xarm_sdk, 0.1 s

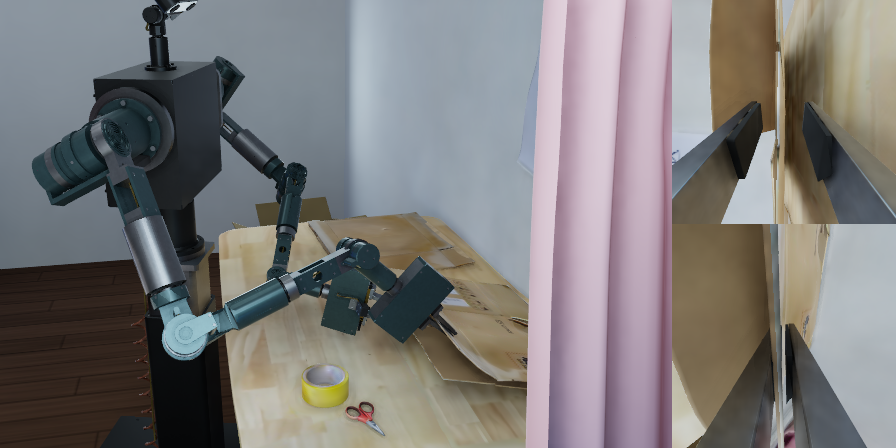R 633 -217 142, 70 23 -68, 64 23 73, 2. L 523 -72 102, 97 -11 -22, -22 -7 -97, 32. Camera 534 -1433 807, -10 93 -34, 99 11 0
right.set_servo_cartesian([632.6, -217.0, 142.3, 132.8, 0.6, 108.8])
right.set_gripper_position(20)
left.set_servo_cartesian([522.7, -72.5, 101.8, -102.5, -5.2, -95.4])
left.set_gripper_position(340)

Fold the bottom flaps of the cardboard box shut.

right.set_servo_cartesian([632.6, -217.1, 142.2, 132.8, 0.7, 108.8])
right.set_gripper_position(0)
left.set_servo_cartesian([551.6, -76.0, 96.8, -102.4, -5.5, -95.5])
left.set_gripper_position(343)
